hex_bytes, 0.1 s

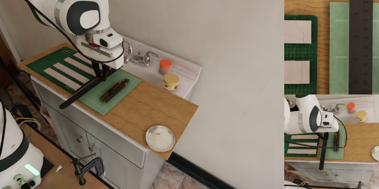R -129 475 580, 2 100 -1, 83 -2 -56, 26. Camera 533, 5 70 72, 100 -7 0

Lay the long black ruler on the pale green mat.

7FF813841800800800D19
